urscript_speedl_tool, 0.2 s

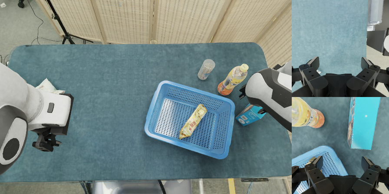R 426 672 246, 0 100 0, 71 0 -70, 78. L -243 543 121, 1 100 0, -4 0 -100, 85. Camera 860, 2 93 38, 100 -2 0

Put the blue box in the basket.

speedl(in_tool([0.202, 0.139, 0.016, -0.01, -0.01, 0.13]), a=5) # right
rq_move(21) # right
speedl(in_tool([0.000, 0.000, 0.000, 0.00, 0.00, 0.00]), a=5) # left
rq_move(0) # left
